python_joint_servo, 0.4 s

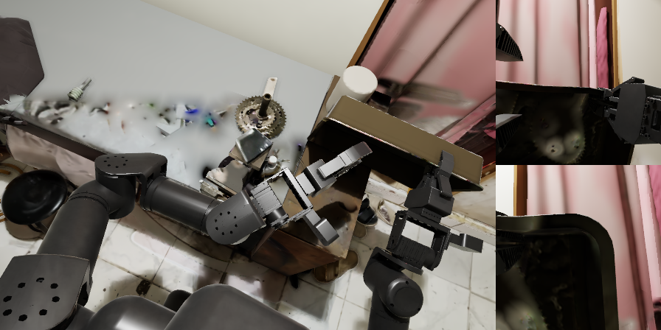R joints -6 -22 5 -118 -113 -15 -12, 597 -301 264, 98 -1 20, 20 8 -98, 2. L joints -58 27 -85 -121 -47 53 -6, 513 -123 273, 80 -59 14, 13 -5 -99, 61. Camera 133 39 826, 40 9 -91, 39 -92 9
right.servo_j([-0.106, -0.391, 0.087, -2.052, -1.970, -0.268, -0.211])
right.gripper.move(0.002)
left.servo_j([-1.007, 0.471, -1.486, -2.108, -0.826, 0.933, -0.097])
left.gripper.move(0.061)

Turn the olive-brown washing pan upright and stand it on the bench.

right.servo_j([-0.111, -0.390, 0.084, -2.055, -1.968, -0.267, -0.203])
right.gripper.move(0.000)
left.servo_j([-1.041, 0.348, -1.534, -1.900, -0.843, 0.849, -0.027])
